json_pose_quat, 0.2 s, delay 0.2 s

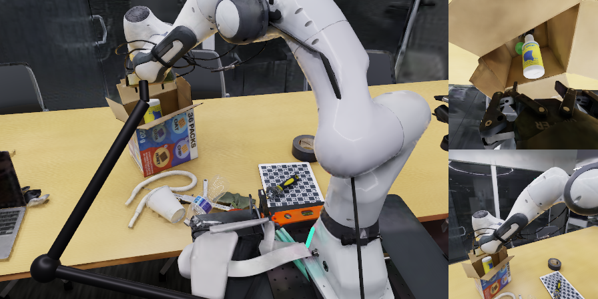R 699 443 302, 43 1 -90, -9 100 -3, 88. Camera -510 338 922, 79 -11 -60, -13 -99 0
{"arm": {"position": [0.699, 0.443, 0.302], "rotation": [0.220, -0.045, 0.974, -0.005], "gripper": 0.088}}

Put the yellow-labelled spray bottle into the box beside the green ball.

{"arm": {"position": [0.687, 0.438, 0.310], "rotation": [0.210, -0.042, 0.977, -0.011]}}
